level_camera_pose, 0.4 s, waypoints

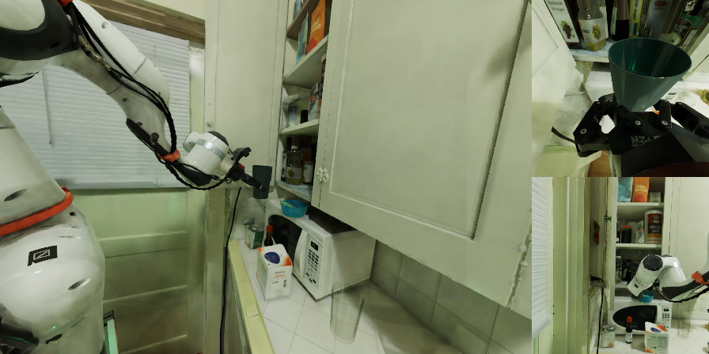R -11 145 721, 78 52 35, 41 0 -91, 75. Camera 515, 1 13 99, 100 -7 0
R497536430578552535541500409075

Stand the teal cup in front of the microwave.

R483575420579551532538500407034
